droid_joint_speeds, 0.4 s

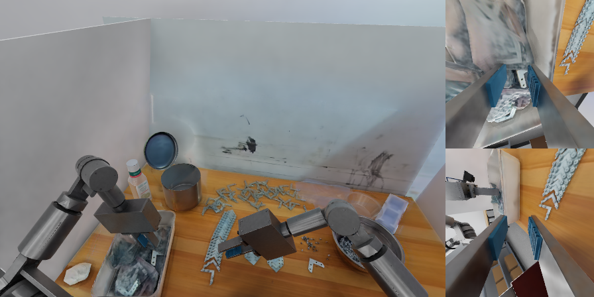R joints 132 -92 56 81 64 -78 -135, 351 -16 133, 1 82 -57, 0 -57 -82, 28. L joints -122 -92 119 -93 -31 114 -34, 398 214 90, -3 -26 -97, -12 -96 26, 28. Torso joints 111. Base. Camera 53 0 691, 81 -1 -59, 0 -100 1

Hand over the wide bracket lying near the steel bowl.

[0.00, 0.00, 0.00, 0.00, 0.00, 0.00, 0.00, 0.62, -0.09, -0.04, 0.00, -0.04, -0.01, 0.12, -0.08, 0.63, 0.000, 0.000, 0.000, 0.000]
